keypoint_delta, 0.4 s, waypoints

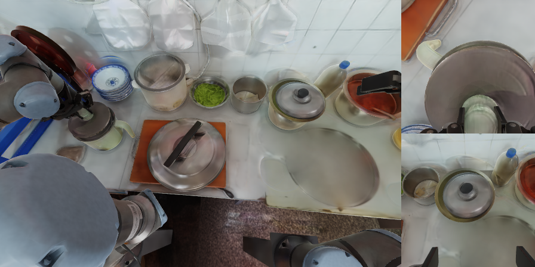R 390 335 273, 4 87 49, 100 1 -10, 88. L -454 566 387, -3 99 12, -81 4 -58, 35. Camera 766, -3 89 46, 100 3 0

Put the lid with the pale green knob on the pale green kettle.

L500508500529498520472501480
